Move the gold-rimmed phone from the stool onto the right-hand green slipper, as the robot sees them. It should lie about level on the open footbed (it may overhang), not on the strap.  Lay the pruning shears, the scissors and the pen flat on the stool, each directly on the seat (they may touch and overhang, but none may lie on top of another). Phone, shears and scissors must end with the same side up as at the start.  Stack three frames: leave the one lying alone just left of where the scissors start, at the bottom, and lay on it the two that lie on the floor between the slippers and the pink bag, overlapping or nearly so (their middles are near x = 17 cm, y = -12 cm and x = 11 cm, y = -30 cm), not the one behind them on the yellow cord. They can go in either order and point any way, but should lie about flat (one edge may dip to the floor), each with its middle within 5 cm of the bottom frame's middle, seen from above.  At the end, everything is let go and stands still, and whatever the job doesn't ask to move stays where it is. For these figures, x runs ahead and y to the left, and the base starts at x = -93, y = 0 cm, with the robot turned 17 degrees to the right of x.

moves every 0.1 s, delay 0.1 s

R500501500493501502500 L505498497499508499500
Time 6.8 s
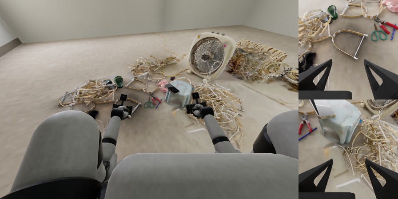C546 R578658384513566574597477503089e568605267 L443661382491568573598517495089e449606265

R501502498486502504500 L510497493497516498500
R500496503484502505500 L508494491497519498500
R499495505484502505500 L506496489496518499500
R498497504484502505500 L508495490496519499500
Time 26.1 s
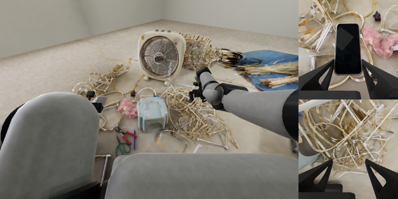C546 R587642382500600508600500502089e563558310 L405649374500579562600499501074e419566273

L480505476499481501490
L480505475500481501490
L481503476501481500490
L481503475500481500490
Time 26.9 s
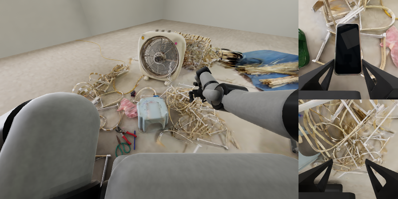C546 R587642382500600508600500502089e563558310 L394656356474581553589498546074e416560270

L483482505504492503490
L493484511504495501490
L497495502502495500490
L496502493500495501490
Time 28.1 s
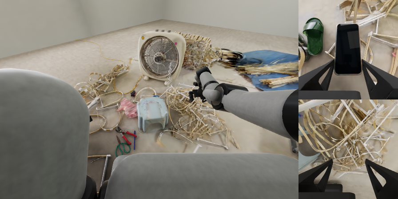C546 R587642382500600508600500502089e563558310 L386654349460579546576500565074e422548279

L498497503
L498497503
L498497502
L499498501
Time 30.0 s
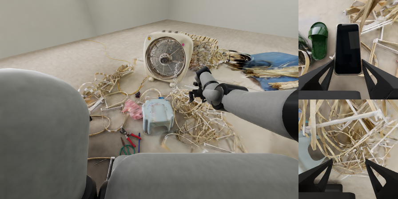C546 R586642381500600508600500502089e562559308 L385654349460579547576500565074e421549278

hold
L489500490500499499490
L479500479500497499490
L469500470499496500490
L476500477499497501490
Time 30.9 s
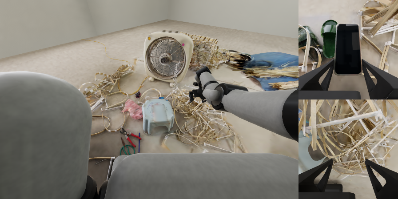C546 R586642381500600508600500502089e562559308 L373655338457579543569499572074e418548274

L481501483499489500490
L482502484500483500490
L482517482499480500490
L488532484499480500490
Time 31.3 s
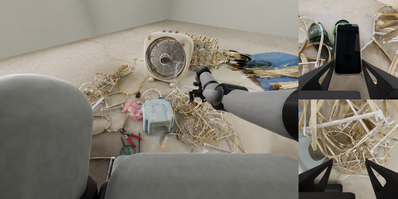C546 R586642381500600508600500502089e562559308 L364655331449579534555499584074e418550274

L500527490499488499490
L509527497499494498490
L502525498499494499490
L497525493499493500490
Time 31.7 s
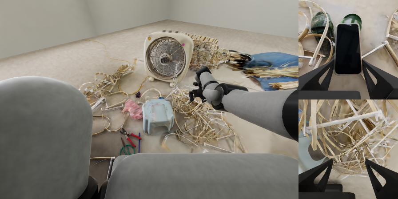C546 R586642381500600508600500502089e562559308 L362665329444579525540499592074e424560279

L503525494498497499490
L505521496
L507518498e515517509
L506515497
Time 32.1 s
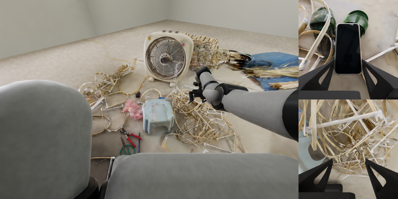C546 R586642381500600508600500502089e562559308 L360672329442578522535499594074e432570284

L503513494
L500509493
L497507493e499508495
L498507495e501509497
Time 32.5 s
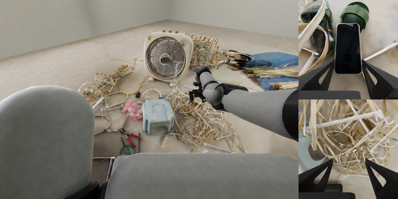C546 R586642381500600508600500502089e562559308 L362676329443579523536499593074e432575283

L503510497
L506511496
L507508498
L505503500
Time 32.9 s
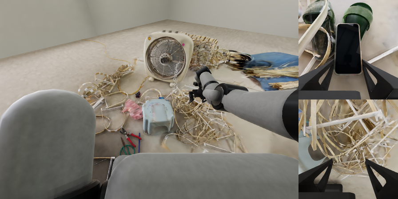C546 R586642381500600508600500502089e562559308 L360678327442579522535500594074e432578282

L503500501
L502500502
hold
L501501498
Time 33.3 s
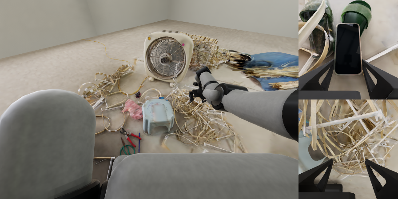C546 R586642381500600508600500502089e562559308 L361678328443579522535499594074e433578282

L501501498
hold
hold
hold
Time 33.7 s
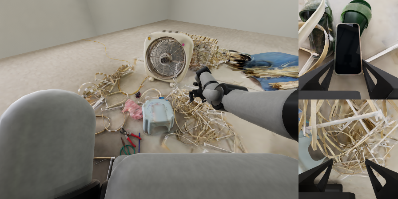C546 R586642381500600508600500502089e562559308 L361678328443579522536500593074e433578282

hold
hold
L500499500500500500514
L500499500500500500510
L500499500500500500509
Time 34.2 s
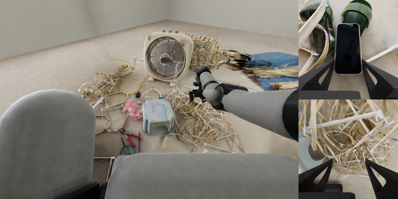C546 R586642381500600508600500502089e562559308 L361679328443579522535500594078e433578282

hold
hold
hold
L498490502
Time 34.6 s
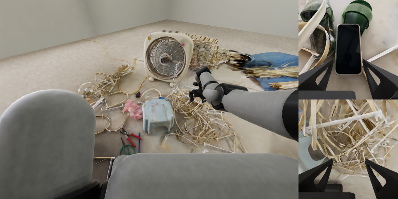C546 R586642381500600508600500502089e562559308 L361678328443579522535500594083e433577283

L495481502501500501500
L492478511500506498500
L494482518498514494500
L494487514496518493500
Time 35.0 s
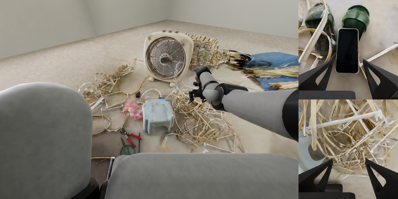C546 R586642381500600508600500502089e562559308 L360674329447581524541500591083e434572287

L489487508496518494500
L489488508495518493500
L490490504495517493500
L498491502495518495500
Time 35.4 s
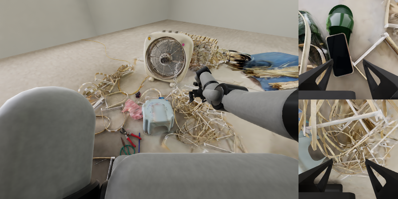C546 R586642381500600508600500502089e562559308 L358668335463588531563499577083e426570281

L512495506495519496500
L526493515498519497500
L529487517501517499500
L514488506500511502500
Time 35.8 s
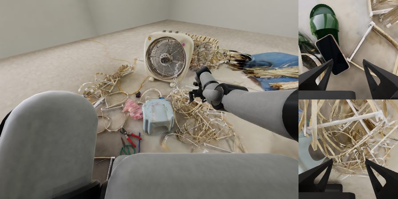C546 R586642381500600508600500502089e562559308 L366666339478591535582497558083e421569275

L512489503499511503495
L524490509499515502495
L524493510500512500500
L523492510501512500500
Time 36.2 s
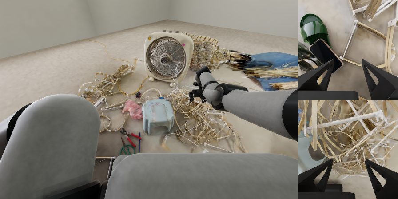C546 R586642381500600508600500502089e562559308 L374662343483591538591499542078e416564269

L526491510500515500500
L523492510500513500500
L520494507500514501493
L522495505500518501493
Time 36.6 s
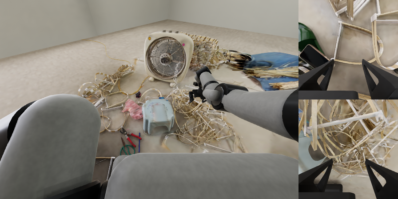C546 R586642381500600508600500502089e562559308 L384660346490591541597499525076e414561267

L521497504501520500491
L517497504501520500495
L513497502500520501492
L515498502501520500494
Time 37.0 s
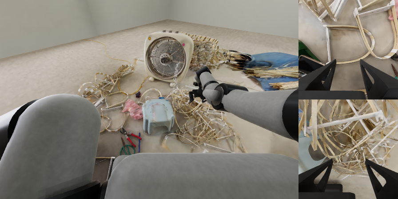C546 R586642381500600508600500502089e562559308 L391660346501591542600500498065e413558266

L517499502501520500491
L516500499500520500494
L517500499500521500492
L516499500501521500495
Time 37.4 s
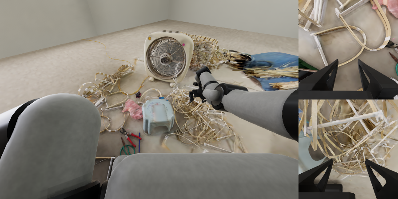C546 R586642381500600508600500502089e562559308 L397661346513591540595499470053e412557266

L517499499501520500493
L517500497500520500500
L519500497500520500500
L519500497500520500500
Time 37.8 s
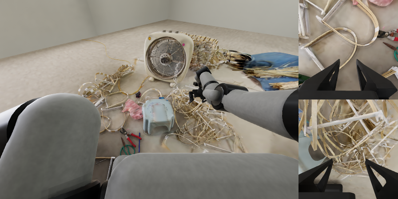C546 R586642381500600508600500502089e562559308 L403662345524591535583500444045e412557266

L521501496500520499500
L521501496501520499500
L520501495501520500500
L520502493500520500500
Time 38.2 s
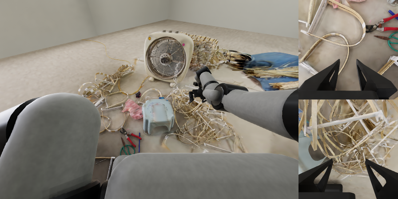C546 R586642381500600508600500502089e562559308 L410662343532591527564500423045e412557266

L520502493500520499500
L522501495500520499500
L521502493500520500500
L521502492500520500500
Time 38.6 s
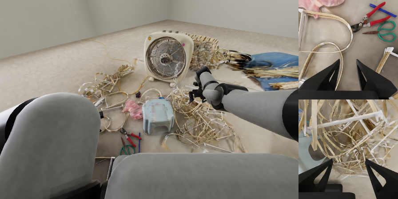C546 R586642381500600508600500502089e562559308 L418663340539591517539500408045e413557266

L522503490500520499500
L523503489500520499500e501506498
L523503488500520500500
L525502487500520499500
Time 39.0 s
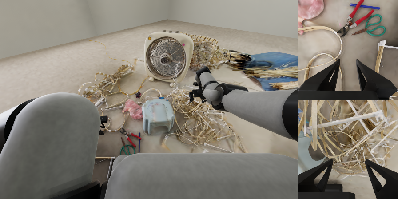C546 R586642381500600508600500502089e562559308 L424664335541591505512500401045e414559267

L527501488500520499500
L527502488500520499500
L528501488500521499500
L527500489501521499500
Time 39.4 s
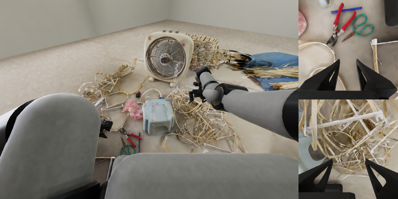C546 R586642381500600508600500502089e562559308 L433665329541591493484499401045e414560267

L528500488501521499500
L529501486500520499500
L530501485500520498500
L529501485500521498500
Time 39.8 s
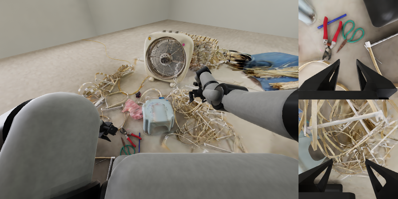C546 R586642381500600508600500502089e562559308 L442666323537591481457499410045e415562268

L528500485500521499500
L529500486501521499500
L520499492501513499500
L518499493500511499500
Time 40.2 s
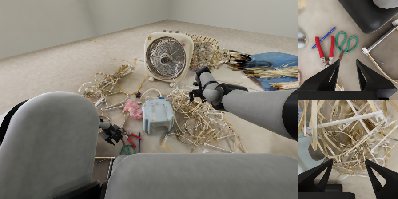C546 R586642381500600508600500502089e562559308 L451667317531591472434499425045e417564269

L516499492500512500500
L520499491501513499500
L516499495501508498500
L511499496500507499500
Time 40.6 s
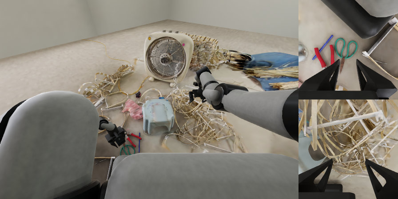C546 R586642381500600508600500502089e562559308 L456667314527591468424499435045e418565270

L510499496500507499500
L511499496500507499500
L511499496501506499500
L511498496501506499500
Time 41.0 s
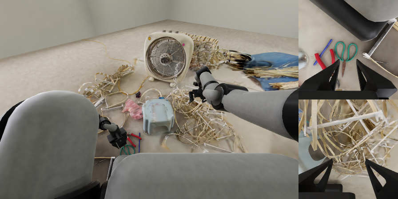C546 R586642381500600508600500502089e562559308 L458668312524591465419499441045e419566270

L511498496500507499500
L511499496500507499500
L509499498501504499500
L505498499
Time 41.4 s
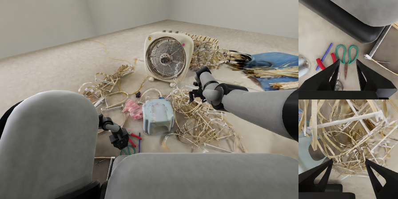C546 R586642381500600508600500502089e562559308 L461668310522591464415499447045e419566271

L504498500
L503499500
L503499500
L503499500
L502499500
L502499499
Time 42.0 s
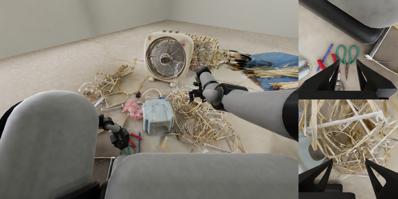C546 R586642381500600508600500502089e562559308 L462667310522591464415500448045e419566271

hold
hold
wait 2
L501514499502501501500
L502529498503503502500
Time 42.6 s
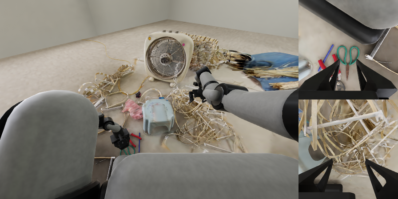C546 R586642381500600508600500502089e562559308 L462668310521591465414500449045e420567271

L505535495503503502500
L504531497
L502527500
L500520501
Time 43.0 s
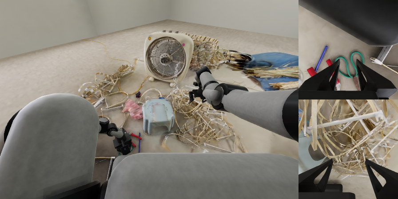C546 R586642381500600508600500502089e562559308 L462681309517593468412500452045e424575271

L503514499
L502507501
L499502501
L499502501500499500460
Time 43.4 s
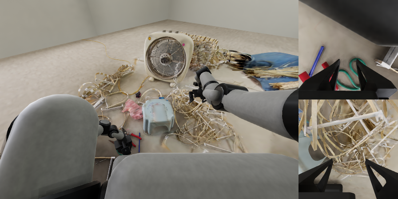C546 R586642381500600508600500502089e562559308 L463685309518593467412500453045e427578272

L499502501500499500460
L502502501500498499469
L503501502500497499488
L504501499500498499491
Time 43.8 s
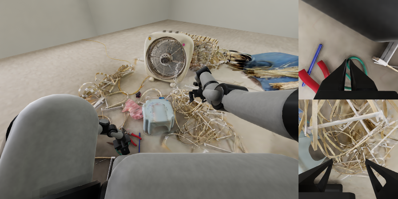C546 R586642381500600508600500502089e562559308 L461684310517593467412500453008e427578272

L504501498500499499492
L502502497499499500493
L502502497499499500493
L502489497
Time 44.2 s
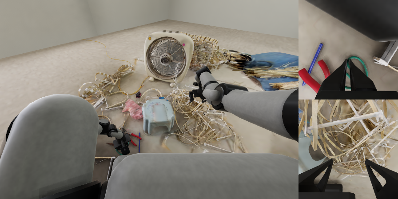C546 R586642381500600508600500502089e562559308 L461684310517593468412500452007e426578272

L502477497
L500468499
L500500500500500500494 B500500500
L500500500500500500494
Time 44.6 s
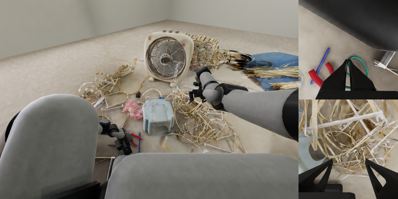C546 R586642381500600508600500502089e562559308 L465679309519592467412501452006e424575271

L503507494
L506496497
L499497501
Re500488503 L499498501
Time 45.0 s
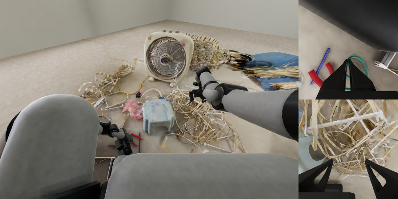C546 R586642381500600508600500502089e562559308 L466681308520592467413501451006e424576271

Re500488503 L498498501
R500497502 L497499501
R501497504 L497499502
L499499501
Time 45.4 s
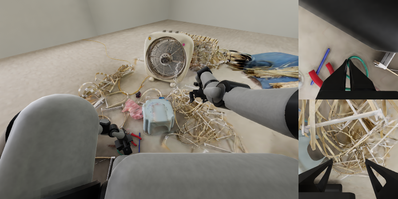C546 R590641384500600508600499502089e566556312 L469679311520592467413501451006e428574273

R499503498
R499503498e500495501
R500502499e500495501
R501499502
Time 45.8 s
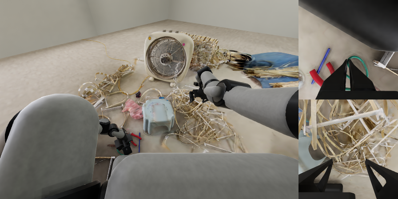C546 R589642383499600506600501502089e566555312 L469678311520592467413501451006e427574273

R502496504
R501498502
hold
hold
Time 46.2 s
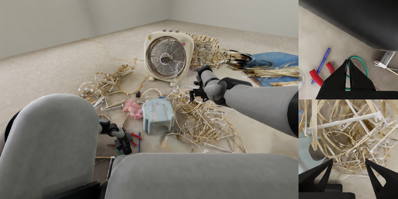C546 R590640384500600508600500502089e566554312 L469678311520592467413501451005e427573273

hold
hold
hold
hold
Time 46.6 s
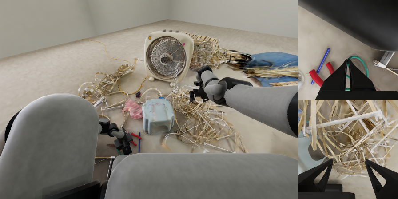C546 R590640384500600508600500502089e566553313 L469678311520592467413501451005e427574273

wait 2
Re500495501 L500504500
Re500495501 L499508500
L499511500
L500511501500500501495
L500508500499500501515
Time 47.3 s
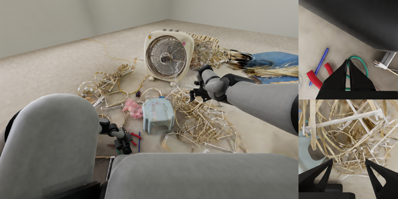C546 R590639384500600507600500502089e566551313 L468678311519592467413500451005e427573273

L502505499499500500515
L501503499500500500512
L499502500
L500502499
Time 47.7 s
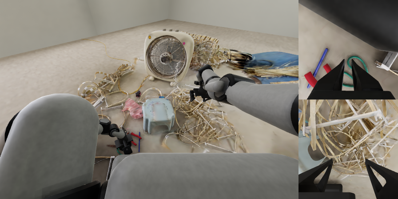C546 R590639384500600508600500502089e566551313 L469679311519592466413500451019e428574273

L500502499
L500502500
L499487500
L498473501
L496474503501492501506
